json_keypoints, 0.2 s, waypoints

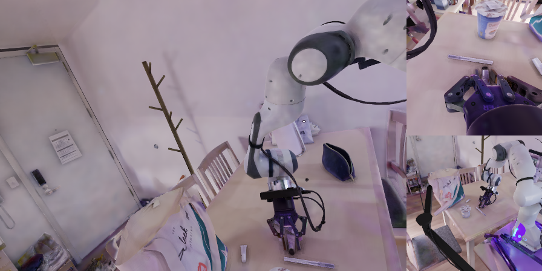R 484 -19 15, -12 70 -70, 99 16 0, 39. Camera 272 528 624, 55 -80 -23, -81 -46 -36
{"arm": {"points": [498.4, -103.3, 98.8, 455.3, -23.8, 14.6, 513.6, -14.1, 14.6]}}

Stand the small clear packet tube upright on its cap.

{"arm": {"points": [499.2, -102.9, 99.8, 456.1, -23.9, 15.0, 514.9, -14.2, 15.1]}}
